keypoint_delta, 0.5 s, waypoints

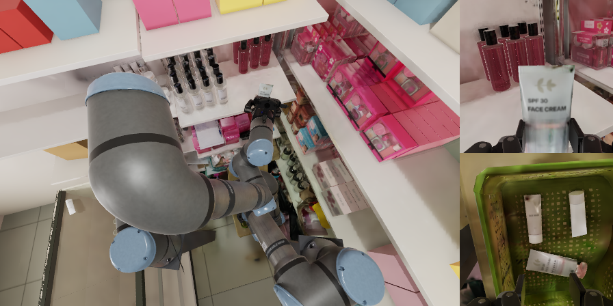R 107 1403 118, 20 98 9, -18 -6 98, 49. L 106 556 493, 14 30 94, 98 8 -18, 46. Camera 650, -5 91 41, 100 6 0

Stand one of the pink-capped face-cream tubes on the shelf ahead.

R509535502496498485484506491 L625542592423439524501449500
